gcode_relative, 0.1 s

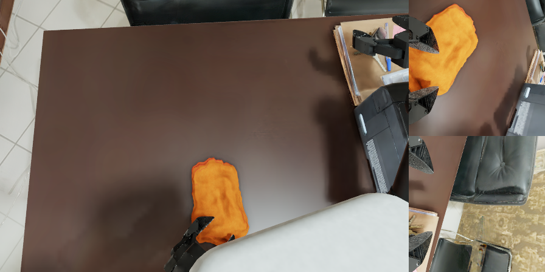R 595 -337 205, 79 20 -58, 27 -96 4, 92. L 179 22 44, 55 -56 -61, -71 -70 0, 54. Camera 154 64 852, 30 -2 -95, -6 -100 0

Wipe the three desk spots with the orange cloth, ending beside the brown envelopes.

T2 G91 G1 X0.2 Y0.0 Z-1.2 A0.0 B0.0 C0.0 S53.9
